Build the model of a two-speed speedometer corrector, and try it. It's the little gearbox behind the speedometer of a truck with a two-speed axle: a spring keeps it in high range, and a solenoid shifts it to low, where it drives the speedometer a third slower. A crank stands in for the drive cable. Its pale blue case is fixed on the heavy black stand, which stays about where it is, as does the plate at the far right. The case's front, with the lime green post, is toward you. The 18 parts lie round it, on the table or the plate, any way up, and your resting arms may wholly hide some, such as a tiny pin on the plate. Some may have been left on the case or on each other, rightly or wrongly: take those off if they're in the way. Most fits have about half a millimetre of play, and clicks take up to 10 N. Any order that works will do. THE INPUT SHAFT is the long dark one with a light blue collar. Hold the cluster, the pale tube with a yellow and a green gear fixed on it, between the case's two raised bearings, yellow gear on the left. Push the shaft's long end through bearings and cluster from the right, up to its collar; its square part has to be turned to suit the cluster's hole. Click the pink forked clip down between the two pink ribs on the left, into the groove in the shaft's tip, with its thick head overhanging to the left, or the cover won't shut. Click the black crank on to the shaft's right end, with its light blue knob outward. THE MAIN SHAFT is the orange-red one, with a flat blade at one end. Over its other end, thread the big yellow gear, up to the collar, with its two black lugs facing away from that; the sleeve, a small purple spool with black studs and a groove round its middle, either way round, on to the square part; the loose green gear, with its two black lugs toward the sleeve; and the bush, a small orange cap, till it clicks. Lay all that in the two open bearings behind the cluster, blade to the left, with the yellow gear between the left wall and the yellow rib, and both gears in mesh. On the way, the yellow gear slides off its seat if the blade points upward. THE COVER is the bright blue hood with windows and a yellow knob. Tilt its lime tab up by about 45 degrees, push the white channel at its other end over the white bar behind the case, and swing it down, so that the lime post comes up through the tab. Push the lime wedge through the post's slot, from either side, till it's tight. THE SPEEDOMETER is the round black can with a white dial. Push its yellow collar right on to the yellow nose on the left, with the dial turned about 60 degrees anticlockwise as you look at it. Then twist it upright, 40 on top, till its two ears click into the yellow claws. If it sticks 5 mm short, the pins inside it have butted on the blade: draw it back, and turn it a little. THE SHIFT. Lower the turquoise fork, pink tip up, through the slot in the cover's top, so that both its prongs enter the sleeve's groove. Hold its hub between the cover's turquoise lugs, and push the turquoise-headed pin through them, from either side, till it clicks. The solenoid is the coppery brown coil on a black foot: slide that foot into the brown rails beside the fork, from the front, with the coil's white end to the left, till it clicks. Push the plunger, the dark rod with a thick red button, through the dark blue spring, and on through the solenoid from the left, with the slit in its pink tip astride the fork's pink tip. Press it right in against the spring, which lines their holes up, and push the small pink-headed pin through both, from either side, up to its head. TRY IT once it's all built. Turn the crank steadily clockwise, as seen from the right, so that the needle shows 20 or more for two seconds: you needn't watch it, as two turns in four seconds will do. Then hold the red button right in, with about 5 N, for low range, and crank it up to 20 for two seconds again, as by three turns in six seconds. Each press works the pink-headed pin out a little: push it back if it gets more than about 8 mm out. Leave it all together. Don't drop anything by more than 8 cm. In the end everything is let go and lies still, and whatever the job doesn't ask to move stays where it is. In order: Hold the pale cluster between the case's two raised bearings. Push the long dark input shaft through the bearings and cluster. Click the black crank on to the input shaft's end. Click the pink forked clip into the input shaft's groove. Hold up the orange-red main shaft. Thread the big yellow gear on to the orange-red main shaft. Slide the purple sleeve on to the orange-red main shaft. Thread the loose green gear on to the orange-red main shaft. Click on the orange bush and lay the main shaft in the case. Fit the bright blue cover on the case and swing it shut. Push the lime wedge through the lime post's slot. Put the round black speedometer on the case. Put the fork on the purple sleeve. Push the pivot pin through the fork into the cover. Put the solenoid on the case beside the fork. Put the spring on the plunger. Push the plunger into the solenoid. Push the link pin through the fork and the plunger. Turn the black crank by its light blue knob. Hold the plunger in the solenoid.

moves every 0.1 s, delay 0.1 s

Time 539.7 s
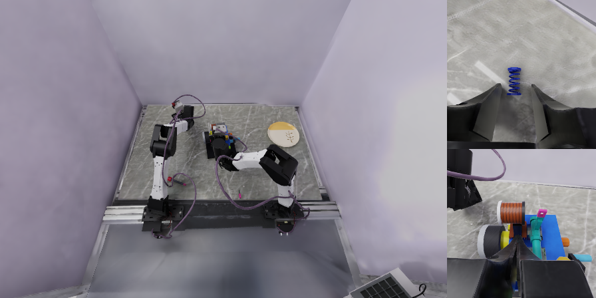C557 R489689406484511598599500516000 L427725455446549568577497563046

L500504497
L500503497
hold
hold
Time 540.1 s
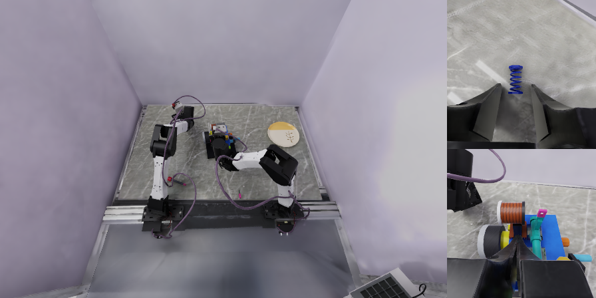C557 R489689406484511598599500516000 L427727455446549568577498563046

hold
hold
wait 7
L500498500500499500460
L500498500500499500460
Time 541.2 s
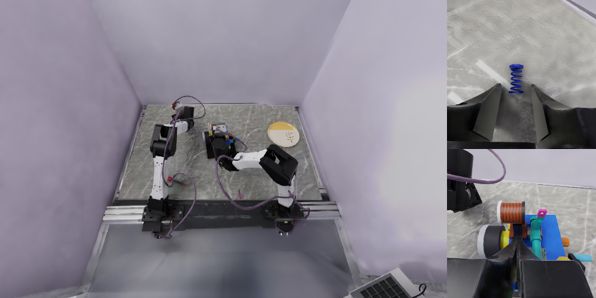C557 R489689406484511598599500516000 L427727454446550568577498563036

L500498500500499500465
L499498500500499500481
L499498500500499500481
L499498500500499500481
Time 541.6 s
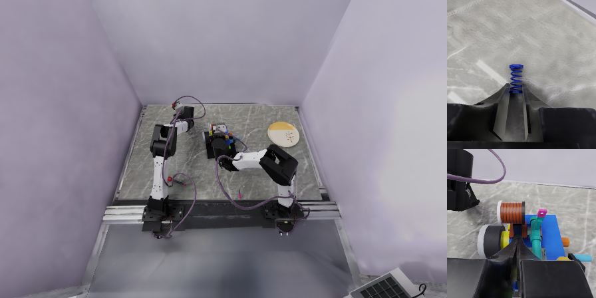C557 R489689406484511598599500516000 L427727454446550568577498563020

hold
hold
hold
hold
hold
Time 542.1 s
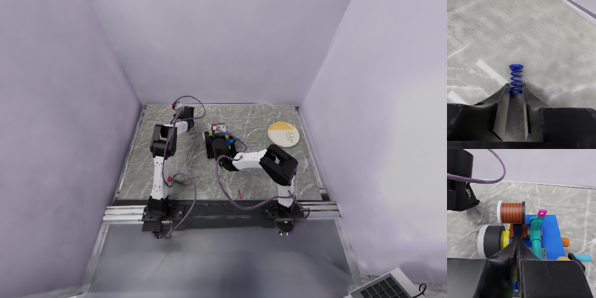C557 R489689406484511598599500516000 L427727454445550567577498564020

L500499501
L500499502
L501499502
L501499502
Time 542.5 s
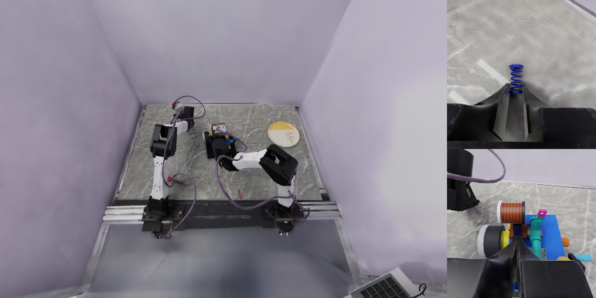C557 R489689406484511598599500516000 L427727454445550567577499564020

L501499502
L500499502
L500499502
L500499502
L501499502
L501499502
L501499502
L500499502
L500499502
L500499502
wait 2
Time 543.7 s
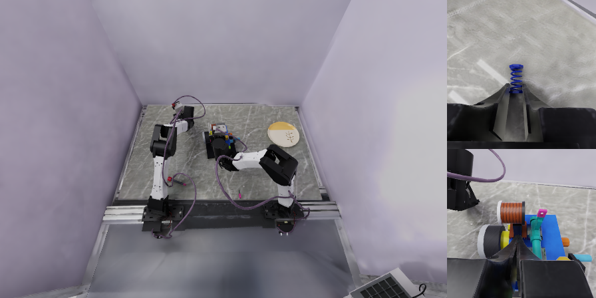C557 R489689406484511598599500516000 L427726454445550567577498564020

hold
hold
hold
R502495490498498498500 L500488499
R504490481497495496500 L500474499
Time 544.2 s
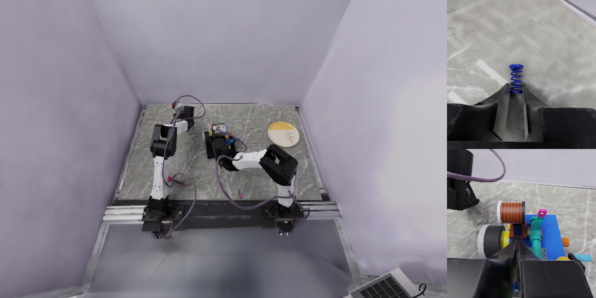C557 R489689406484511598599500516000 L427726455445549567577498564020

R508478475492490493500 L506461493501507498490
R510459473490487492500 L511451485503514496490
R512444477487484493540 L518443476505521494490
R512444479484483492540 L524435472508525492490
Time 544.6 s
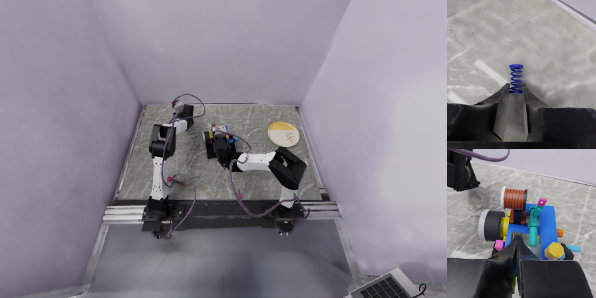C557 R491684398475522594596492527005 L429721451451551570581497559020

R512451482481482491540 L531434473511528492490
R516459484478483490517 L535441471512529493490
R520467483476483490513 L538450466511530494490
R521468481474483491507 L541455463511531495490
